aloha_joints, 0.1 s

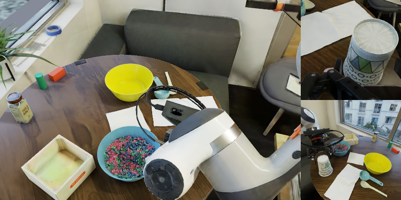R joints 6 9 26 -120 -41 89 -37, 441 73 69, -10 -77 -63, -99 12 2, 85. Camera 438 521 651, 22 -67 -71, -95 -31 0
[0.100, 0.154, 0.453, -2.101, -0.707, 1.555, -0.653, 0.97]

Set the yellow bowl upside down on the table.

[0.124, 0.148, 0.461, -2.027, -0.681, 1.474, -0.680, 0.97]
